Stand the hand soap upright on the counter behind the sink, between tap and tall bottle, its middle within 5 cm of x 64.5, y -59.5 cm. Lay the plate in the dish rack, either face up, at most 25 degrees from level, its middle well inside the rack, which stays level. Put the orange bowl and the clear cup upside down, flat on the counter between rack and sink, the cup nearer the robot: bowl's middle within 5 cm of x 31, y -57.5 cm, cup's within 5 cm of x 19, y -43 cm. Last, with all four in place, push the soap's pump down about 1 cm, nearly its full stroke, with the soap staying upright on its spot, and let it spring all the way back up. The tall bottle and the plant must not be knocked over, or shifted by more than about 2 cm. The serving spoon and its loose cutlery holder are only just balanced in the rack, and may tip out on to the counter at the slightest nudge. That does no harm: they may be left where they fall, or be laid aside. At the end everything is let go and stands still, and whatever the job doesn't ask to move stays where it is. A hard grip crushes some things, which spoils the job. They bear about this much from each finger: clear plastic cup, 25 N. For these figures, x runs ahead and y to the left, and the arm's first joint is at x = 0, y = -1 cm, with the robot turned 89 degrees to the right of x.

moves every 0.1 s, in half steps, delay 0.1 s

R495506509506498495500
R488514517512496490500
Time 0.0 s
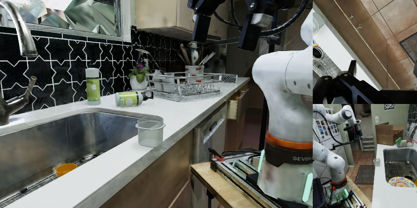C512 R521498322483598511540517410088e624432392

R475530539526490478500
R461542559538484468500
R442554580551478452500
R426564590558474439500
R417572595562474428500
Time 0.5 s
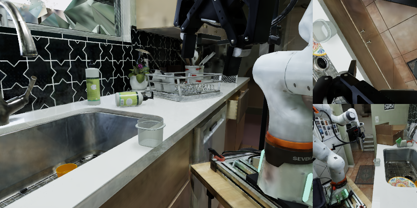C512 R518506332496596529550527418088e613429387

R412578594563474422500
R408580592562476418500
R409580591560478416500
R410578588556482414500
R410576588555486413500
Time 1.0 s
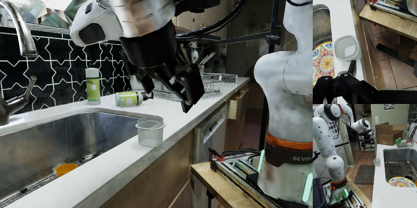C512 R506521353528570565575526439088e576429374

R416568578548492421500
R423560567544496427500
R436544545532498445500
R449526529524500460500
R463506512514500476500
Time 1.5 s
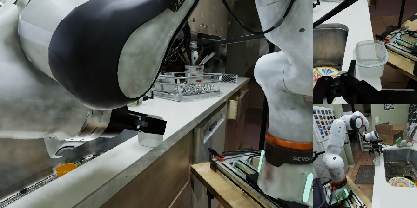C512 R496535368547531582586505449088e543446364

R474488500507500486500
R481480495503500495500
R486476496
R487480497
R490482498
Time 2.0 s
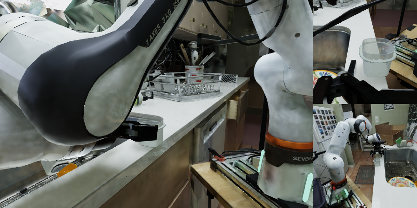C512 R493537369550524583586500449088e537453362

R492488499
R494494499
R496498501
hold
hold
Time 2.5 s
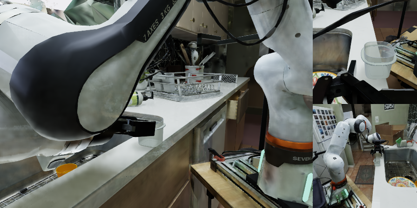C512 R492535369549524584586500449088e537453362

hold
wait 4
R506504508500498500500
R510506515500494500500
R520514533500492500500
R528522549498488501500
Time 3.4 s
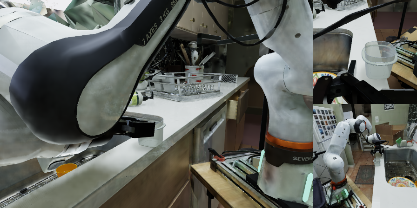C512 R492535369549522584586500449088e537453362

R538530567497488503500
R545530579494488502500
R546524577495492504500
R542518569494494505500
R534512553494496505500
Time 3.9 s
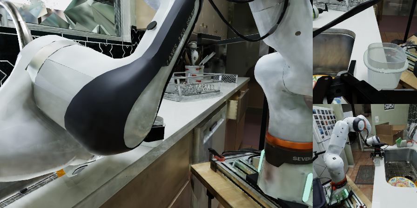C512 R496540379546520587589499454088e539450364

R528508539494496505500
R520506527494496505500
R515506518494496505500
R512506514494498505500
R510506512494498505500
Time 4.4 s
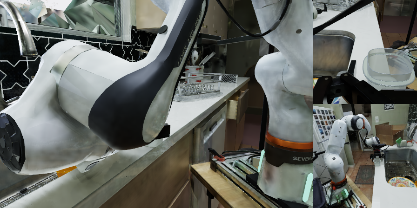C512 R499540383545520587589499454088e542447367

R509506511494498505500
R510504509494498505500
R508500506
R507500502
hold
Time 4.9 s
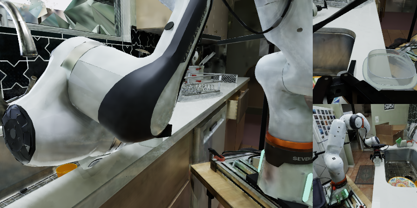C512 R500541385543523587589500455088e544445368

R502502496
R499504496
R497504497
R499504498
R499504498
R497504497
R497504497
R497504497
R497504497
R497502497
R497502497
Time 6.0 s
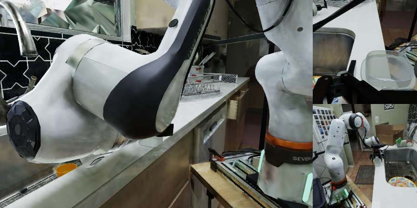C512 R500541385543524587590500456088e545444368

hold
hold
hold
hold
hold
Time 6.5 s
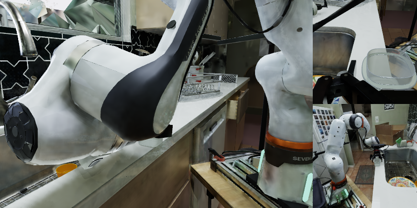C512 R500541385543524587590500456088e544444368

R503496500
R503496500502502499485
R503496500502502499485
R503496500502502499488
R503496500
hold
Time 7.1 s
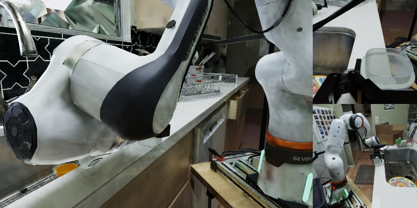C512 R500541385543524587590500456073e544445368

hold
hold
hold
hold
hold
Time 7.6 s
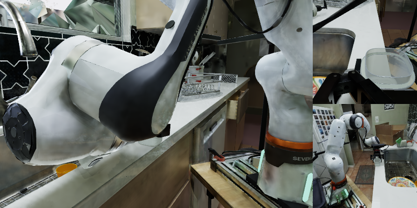C512 R500541385544523587589500455073e544445368

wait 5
R500490500
R500478500
R501456504501500504500
R502438512502500509500
R504430533505500525500
R508430553509502542500
R513454588515504565500
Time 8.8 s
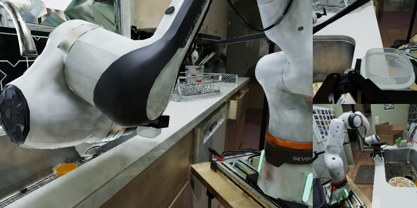C512 R499534386545524586588506453073e547442369

R518478615519506583500
R519502638522506596500
R522514648524508600500
R525518649522508604500
R525518646521510607500
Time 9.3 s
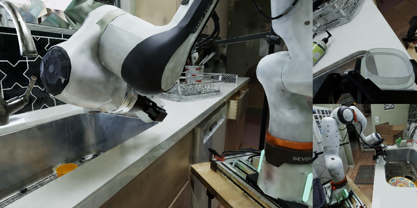C512 R501532405540533586566555448073e560434376

R526518640519512607500
R526516637517512608500
R528516633513514606500
R528514630513516606500
R532510627509518604500
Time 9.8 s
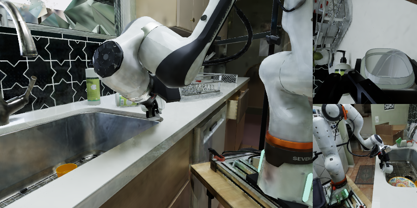C512 R503536434527543586500589455073e576428384

R534506625506520604500
R536504621503520604500
R538502617500522604500
R538502614498524603500
R537504610496524602500
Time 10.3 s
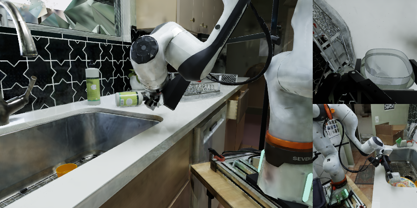C512 R507536458514550585441574466073e589426388

R536506606494524602500
R533508602492526600500
R528520586490522589500
R522532570489518577500
R512548542489510556500
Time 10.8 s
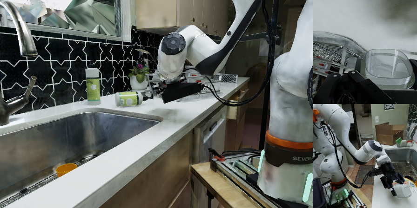C512 R514535483500555584403522485073e598426391

R502560522489504537500
R491562502491496520500
R485558492494492508500
R484546487494488502500
R484534484495488497500
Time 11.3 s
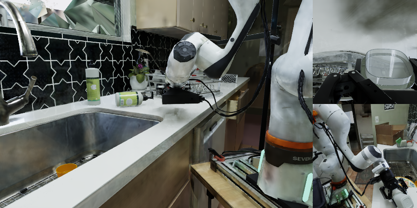C512 R517541489494556583400499494073e595426394

R484524484495486497500
R485518482495486497500
R486518480495486497500
R486518480495486497500
R492516484495488497500
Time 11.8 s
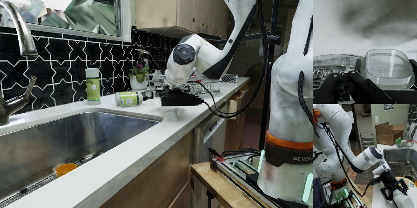C512 R516543489493556582400498492073e593426395

R498512488497492497500
R502506493
R503502495
R503500497
hold
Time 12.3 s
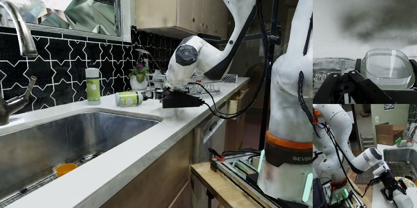C512 R515545487490558581401500488073e592426395

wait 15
R500504500
R500508500
R499518498
R499526498
R499532493
R500538487
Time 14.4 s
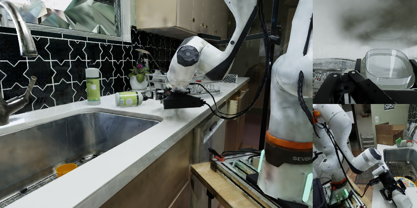C512 R515546487490558581401500487073e593426395

R499538477
R498536470
R501540463
R503544456
R504542461
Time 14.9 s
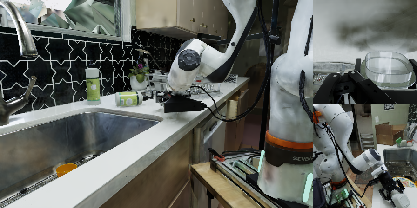C512 R515548484489557582401500487074e592426395

R506540466
R506534476
R506528485
R504522492
R501518494
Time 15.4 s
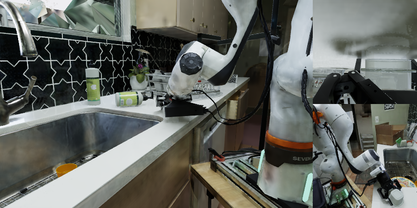C512 R516551479488558581401500486074e591426395

R500516497
R500514497
R500514497
R500514497
R500514497
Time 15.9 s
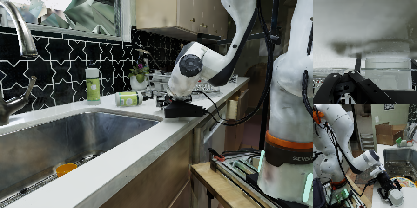C512 R516552479489557582401499487074e590426395

R500514497
R500516497
R500510497
R500504497
R500504497497502500515
R500504497497502500515
R500504497497502500512
hold
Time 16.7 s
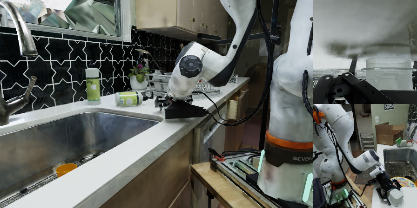C512 R516552479489557582401500487087e590426395

hold
hold
hold
hold
hold
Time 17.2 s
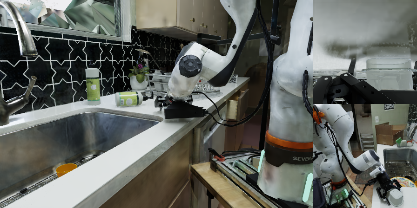C512 R516552479490557581401499488088e590426395

hold
hold
R498488494
R498476488
R501448473
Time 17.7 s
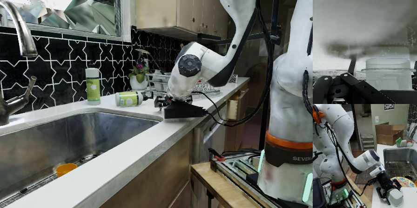C512 R516552479490558581401500489088e591426394

R504422461
R496392451496502508500
R492374450493506514500
R466364466482512525500
R443366482474518535500
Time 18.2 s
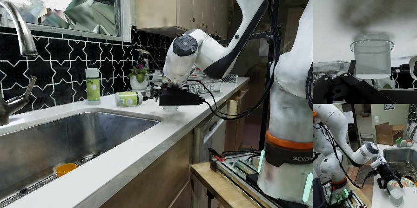C512 R511540472490562578401495490088e602426390

R413370505462526545500
R383380522453532550500
R365388534446538550500
R354394543442540549500
R347402547441544544500
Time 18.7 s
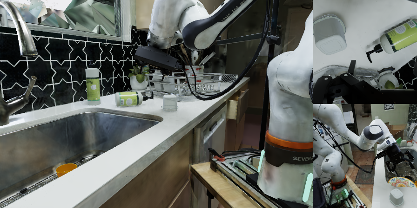C512 R493515471481578559407466515088e609427391

R345408551440546540500
R367436559440548534500
R393464565438550528500
R446518579437552521500
R488558588434554518500
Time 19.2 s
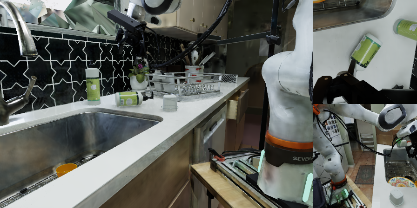C512 R467500479466590526433457560088e589427398

R531602597432554512500
R556626599430552509500
R564628592434548505500
R560620585439542504500
R544594565452532501500
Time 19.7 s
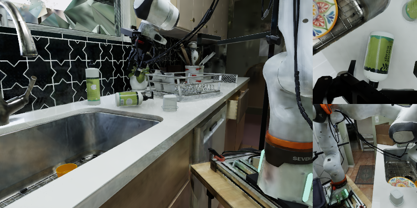C512 R474518494460592501459481589088e572430402

R530570548462522498500
R516540526476512496500
R505518509485506494500
R502504499489502496500
R504498492492502496500
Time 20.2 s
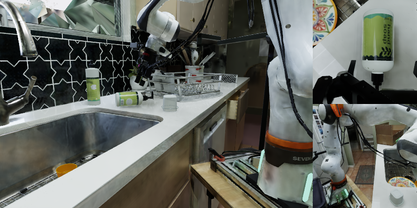C512 R479530503458590491470496595088e561435407

R506498492490502498500
R509500492490502498500
R509500495492502496500
R507500499495504497500
hold
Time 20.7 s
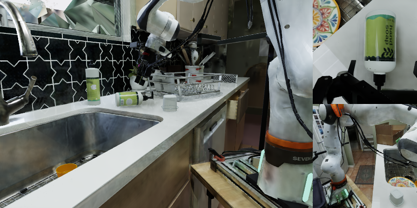C512 R479529502459590488470499595088e560435408

hold
hold
hold
hold
hold
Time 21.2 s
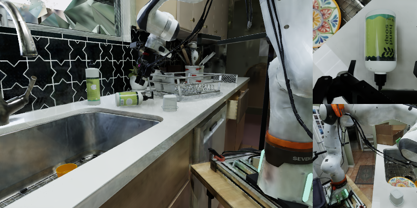C512 R479530502459590487471501596088e559436408

hold
R500508500
R497518500
R492542499
R484562500503502500500
R474580500
R467592501
R469586500
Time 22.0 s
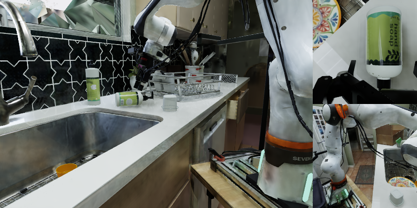C512 R476539501461591486472502596088e555438409

R473574502504502505500
R480550504504500505500
R487530506505500506500
R489512509506500508500
R492502512506500508500
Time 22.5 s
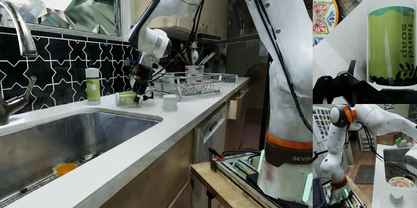C512 R473549499462592486472503596088e550442411

R493498511506500508500
R495498509505500506500
R494498508505500506500
R494498508505500506500
R495500507505500506500
hold
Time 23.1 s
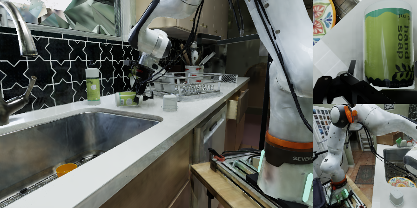C512 R473549501460591488472501596088e549442411

R502504499
R505504496
R503502495
R502498496
R500496497
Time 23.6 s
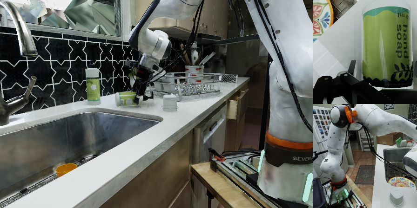C512 R473550501459591489472499596088e549442411

R500496497
R500496497
R500496497
R500496497
R500496497
R500496497
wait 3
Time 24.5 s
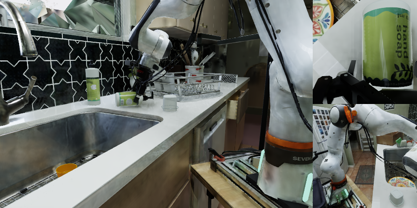C512 R473549501459590489472499596088e550442411

hold
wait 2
R500500500499500498460
R500500500499500498460
R500500500499500498460
R500500500499500498460
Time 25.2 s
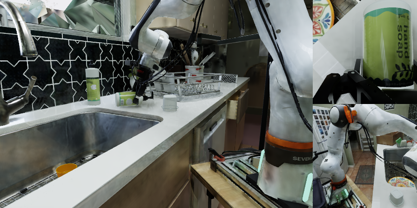C512 R473549501459590489472499596071e550442411

R500502500499500498460
R500502500499500498460
R500502500499500498460
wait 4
R500490500
R500480500
R493460498504496499490
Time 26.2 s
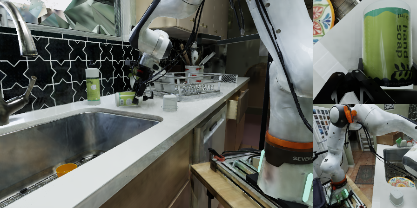C512 R473549500459590488472500596066e550441410

R487438497510492502490
R464424488524480504490
R445414481538472508490
R420426470557458510490
R403444458570448509490
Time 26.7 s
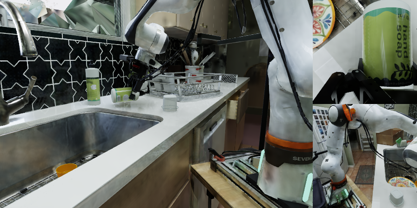C512 R467542498460592494463490592066e551440407

R395464449580440506490
R391474445585436502490
R391476447587434495490
R392472452589434491490
R391470460592438486490
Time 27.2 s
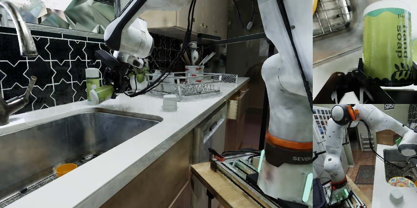C512 R445537487457588522434453559066e549439397

R387472467592440483490
R384470479595442476490
R376464489595444473490
R367450509597448469490
R357436522598450468490
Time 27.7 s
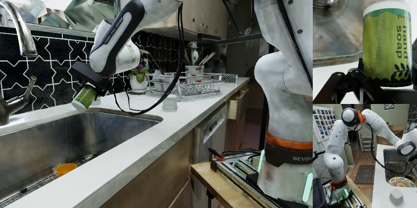C512 R426536477457576548414449503066e539447384

R352430535600454464490
R350426539600454461490
R360444538590460461490
R373462535579466463490
R402488532559476471490
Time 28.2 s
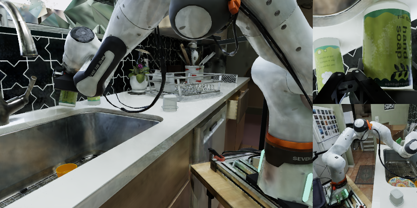C512 R405529480457555571410479461066e523467372

R422504531545482479490
R445506528531488487490
R460500523520490493490
R470490517515492496490
R478490511509494498490
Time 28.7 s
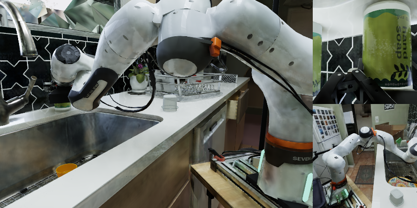C512 R396533483457545578412497453066e516483372

R482488507506494498490
R484488506506496498490
R485488504506496498490
R485488504506496498490
R488488505504496499490
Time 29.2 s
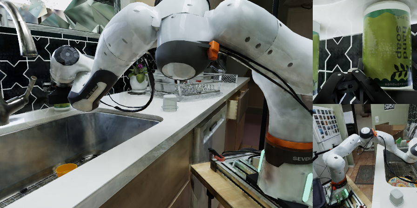C512 R395533484456544579412498452066e516484372

R490488503
R494488502
R496490501
R499492498
R500494500
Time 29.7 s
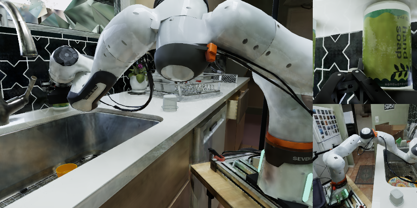C512 R393533484456543579413499451066e515485373

R502496499
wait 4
R502502499
R502504499
R502508499
R502514499
R502520499
R502524499
R500524497
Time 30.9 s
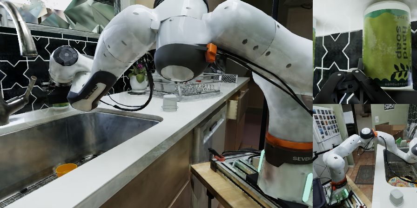C512 R393533485456543579413500451066e515485373

R500522497
R500520497
R500520497
R502518499
R502518499
R502518499
R502518499
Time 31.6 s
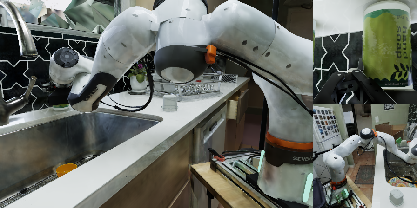C512 R393533484455542579413500450066e515486373

R502518499
R504518499
R504518499
R504518499
R504518499
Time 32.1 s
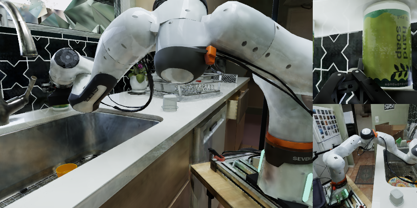C512 R393533485454542579413499450066e515486373

R504510499
R504504499
R504504499499502498522
R504504499499502498522
R503504497499502498522
R503502497499502498515
R503498497499500498505
